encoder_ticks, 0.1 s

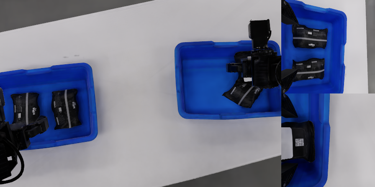R joints -35 -33 32 -67 -76 53 -43, 532 -352 22, 34 -20 -92, -20 -97 14, 92. L joints -19 51 -12 -105 95 69 45, 470 324 153, 47 -4 -88, -6 -100 1, 91. Camera 219 66 1060, 27 -6 -96, -22 -98 0
1646,1667,2406,1289,1187,2653,1560,92,1834,2632,1908,856,3132,2833,2559,91

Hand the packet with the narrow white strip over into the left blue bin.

1645,1672,2411,1300,1193,2648,1572,86,1831,2648,1892,855,3138,2818,2556,92
